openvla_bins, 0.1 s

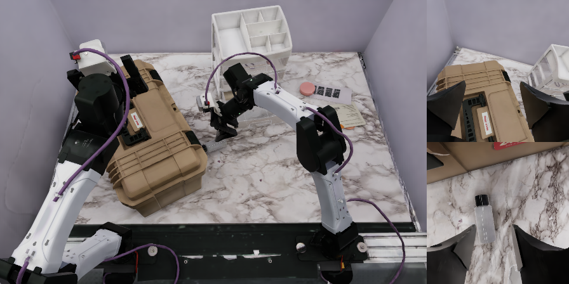R 5 -37 1025, -71 50 49, -26 -84 48, 56. L -231 -164 741, -17 -82 55, 96 -25 -7, 87. Camera 952, 0 -49 -87

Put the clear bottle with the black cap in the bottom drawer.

127 129 130 130 124 118 165 128 128 128 128 128 128 255
